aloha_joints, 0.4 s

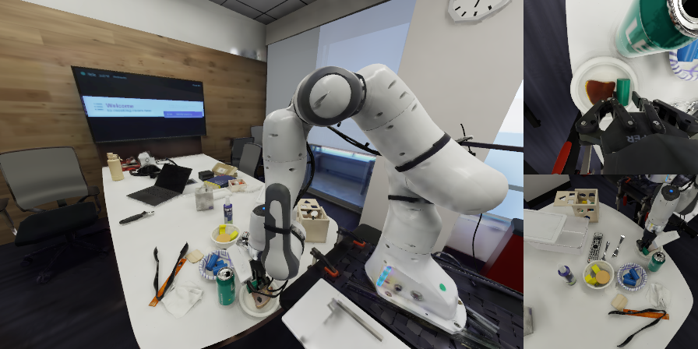R joints 45 46 -3 -141 16 191 128, 351 244 28, 11 -1 -99, 97 -22 11, 42. Camera -32 574 650, 70 -63 -34, -66 -75 2
[0.777, 0.809, -0.053, -2.464, 0.281, 3.333, 2.241, 0.47]

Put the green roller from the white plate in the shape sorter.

[0.784, 0.811, -0.057, -2.462, 0.304, 3.317, 2.218, 0.48]
